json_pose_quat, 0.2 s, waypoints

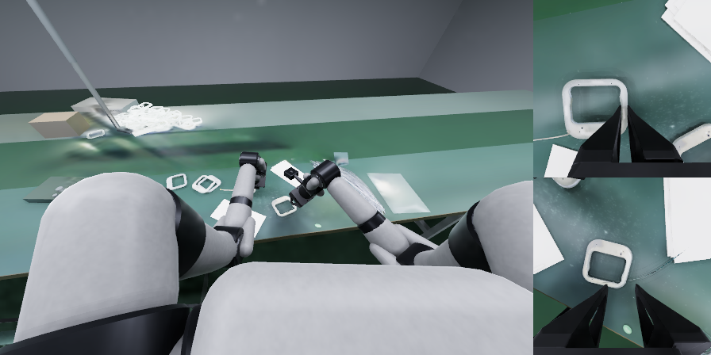R 485 -60 63, 27 23 -93, 65 -76 0, 42. L 585 117 29, 36 -3 -93, -8 -100 0, 9. Base. Camera 65 62 622, 70 0 -72, 2 -100 1
{"right": {"position": [0.485, -0.060, 0.063], "rotation": [0.063, -0.922, -0.341, -0.171], "gripper": 0.042}, "left": {"position": [0.585, 0.117, 0.029], "rotation": [0.007, 0.982, -0.039, 0.184], "gripper": 0.009}, "base": [0.000, 0.000, 0.000]}

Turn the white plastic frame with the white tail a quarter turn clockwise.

{"right": {"gripper": 0.043}, "left": {"position": [0.585, 0.117, 0.036], "rotation": [0.007, 0.982, -0.039, 0.183], "gripper": 0.002}}
